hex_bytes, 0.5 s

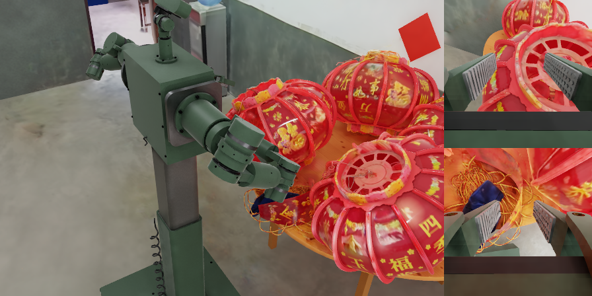R 260 1087 1336, 53 85 4, 42 -23 -88, 48. L 38 891 1860, 87 42 25, 44 -46 -77, 67. Base. Head 0 34. Camera 1298, 0 56 83, 100 0 0

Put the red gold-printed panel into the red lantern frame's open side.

89E7FB8EE7FB7C580B8AB78F7CD9207D282E8214FE800800800800800
